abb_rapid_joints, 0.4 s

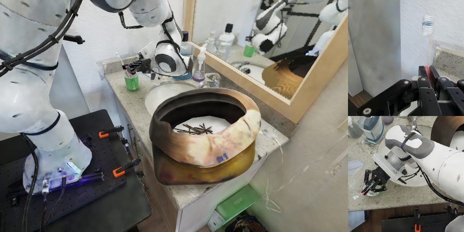R joints -13 32 27 -121 52 97 32, 357 328 124, -62 76 -21, 77 63 0, 9. Camera 128 -498 565, 40 60 -69, 85 -52 3
MoveAbsJ [-12.7,31.6,27.1,-121.4,52.1,97.4,31.9], vmax, fine, tool0;
g_MoveTo 9.0;

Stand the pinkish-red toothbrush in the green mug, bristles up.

MoveAbsJ [-12.8,31.0,27.1,-122.0,52.2,97.4,31.8], vmax, fine, tool0;
g_MoveTo 0.0;
